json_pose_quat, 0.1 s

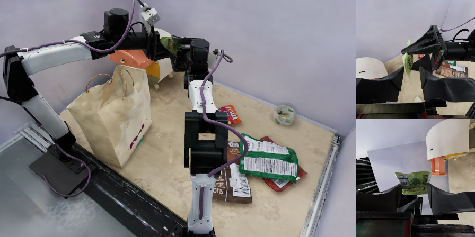R 450 98 361, 65 76 -8, -16 4 -99, 69. L 422 112 361, 82 -54 -17, -55 -83 -3, 44. Camera -184 -364 819, 56 39 -73, 58 -82 0
{"right": {"position": [0.450, 0.098, 0.361], "rotation": [0.652, -0.668, 0.303, -0.191], "gripper": 0.069}, "left": {"position": [0.422, 0.112, 0.361], "rotation": [0.174, 0.731, -0.231, 0.618], "gripper": 0.044}}

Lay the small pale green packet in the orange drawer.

{"right": {"position": [0.449, 0.097, 0.363], "rotation": [0.654, -0.668, 0.301, -0.190], "gripper": 0.067}, "left": {"position": [0.427, 0.111, 0.362], "rotation": [0.172, 0.728, -0.227, 0.624], "gripper": 0.038}}
